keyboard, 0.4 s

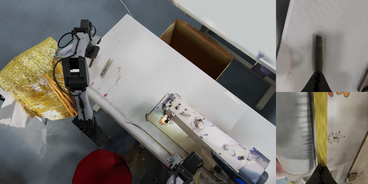R 254 1316 10, 37 93 1, 63 -26 73, 2. L -255 1295 609, 0 100 -1, 95 0 -33, 3. Camera 1341, 0 95 30, 100 0 0

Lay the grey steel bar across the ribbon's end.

R> x2 L> d1 r3 s9 i15 q1 l5 z19
